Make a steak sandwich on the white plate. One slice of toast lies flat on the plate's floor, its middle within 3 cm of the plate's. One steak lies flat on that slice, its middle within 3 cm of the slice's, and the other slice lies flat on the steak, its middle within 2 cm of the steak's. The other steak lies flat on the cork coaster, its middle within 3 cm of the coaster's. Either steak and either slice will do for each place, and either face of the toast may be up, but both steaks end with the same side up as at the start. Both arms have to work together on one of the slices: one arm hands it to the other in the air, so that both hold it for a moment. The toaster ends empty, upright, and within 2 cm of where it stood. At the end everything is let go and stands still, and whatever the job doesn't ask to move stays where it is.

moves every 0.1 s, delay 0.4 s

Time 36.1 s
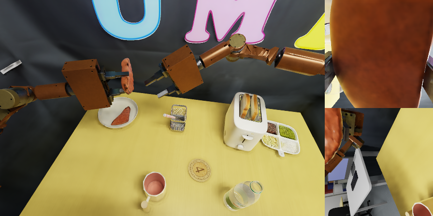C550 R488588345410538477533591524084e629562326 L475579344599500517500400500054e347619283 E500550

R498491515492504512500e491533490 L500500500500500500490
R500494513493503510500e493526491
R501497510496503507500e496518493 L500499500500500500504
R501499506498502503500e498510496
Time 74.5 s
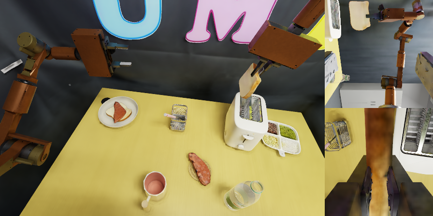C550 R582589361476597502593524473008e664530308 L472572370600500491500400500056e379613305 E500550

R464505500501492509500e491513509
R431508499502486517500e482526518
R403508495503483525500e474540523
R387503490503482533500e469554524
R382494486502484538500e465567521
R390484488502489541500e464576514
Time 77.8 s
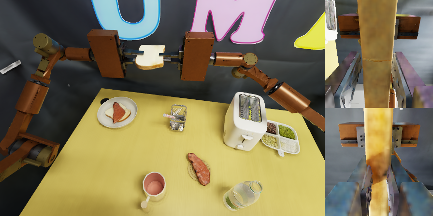C550 R497572367400501508501600501008e633599313 L485572369600500491500400500009e386614306 E500550

hold
R500500500500500500540
R500500500500500500540
R500500500500500500540
R500500500500500500536
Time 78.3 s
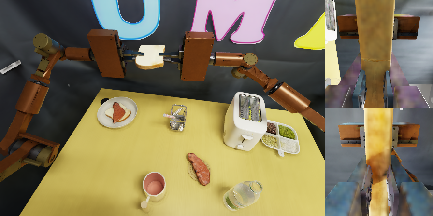C550 R497572367400500508500600501008e633599313 L485572369600500491500400500008e386614306 E500550

R510491499500500500523
R521482498500500500505
R532473498
R538467497
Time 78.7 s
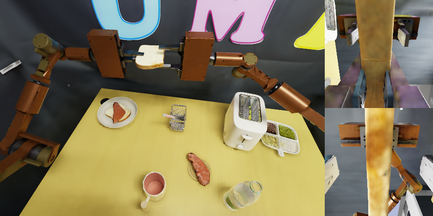C550 R497572367400500508500600501069e634599313 L485572369600500491500400500008e386614306 E500550

R534471498
R527477499
R514488499
R504497500
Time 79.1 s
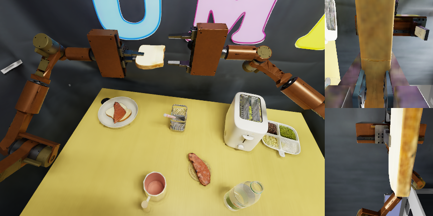C550 R509562366400500508500600501083e642594312 L484572369600500491500400500008e386614306 E500550

hold
hold
hold
L482547517499494511500e479504493
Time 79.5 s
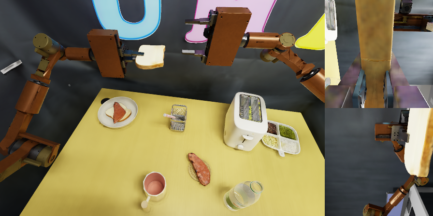C550 R516556366400500509500600502083e649589311 L485572369600500491500400500008e386614306 E500550

L426651546498482535500e435509476
L436623535498486528500e447507479
L397641522497486534500e438502471
L425598513499491525500e456500480
L423585505497493522500e463499481
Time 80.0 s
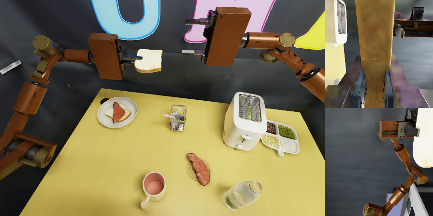C550 R517556366400500509500600502083e649589311 L474599378598522502522402501008e377614303 E500550

L460541502500497512500e481498491
L483517500500498505500
hold
hold
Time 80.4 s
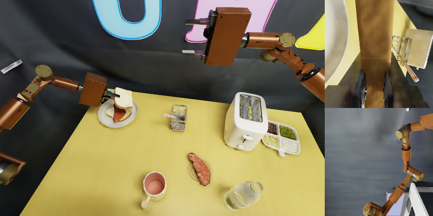C550 R516556366400500508500600501083e649589311 L444638383584553513552415510008e358616295 E500550

hold
hold
hold
L502503501
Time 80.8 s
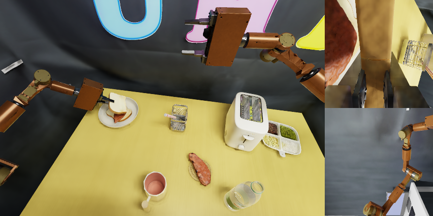C549 R514555367400500509500600502083e647588312 L435645385580559515558419510008e352615294 E500550

L504508501499501500500
L504511501
L503513501
L502508501
L501509500
L501512500
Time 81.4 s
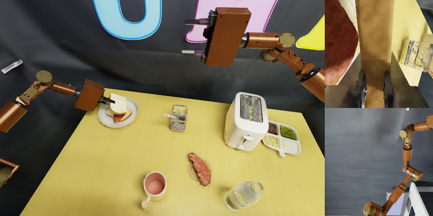C550 R516556366400500508500600502083e649589311 L438648384580559514558419511008e355616293 E500550

L501508500
L501502500500500499540
L500500500500500499540
L500500500500500500540
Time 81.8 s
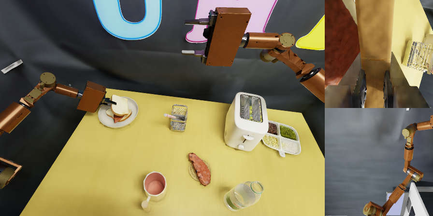C550 R516556366400500508500600502083e649589311 L438652384580559514558419511008e357617293 E500550

L501500500500500500522
L501499500500500500509
hold
hold
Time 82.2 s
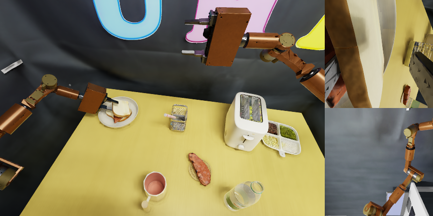C550 R516556366400500508500600502083e649589311 L439654384580558514557419511054e357617293 E500550

hold
hold
L495502499
L489503498
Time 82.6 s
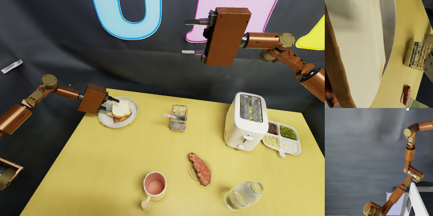C550 R516556366400500508500600502083e649589311 L439654384580558514557419511069e357617293 E500550

L486503498
L486502498
L492501499
L490492498
L484483497
